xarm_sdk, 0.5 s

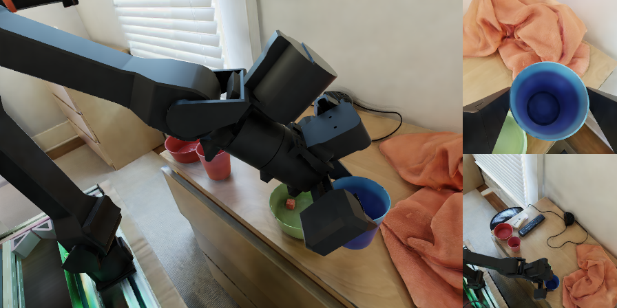R 325 -226 147, 59 -42 -69, -57 -82 1, 74. Camera 100 -363 430, 34 71 -61, 82 -54 -17
arm.set_servo_cartesian([325.0, -225.9, 147.3, 179.4, -46.6, -34.5])
arm.set_gripper_position(728)

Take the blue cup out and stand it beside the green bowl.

arm.set_servo_cartesian([326.6, -241.6, 83.4, 179.3, -46.3, -36.1])
arm.set_gripper_position(687)
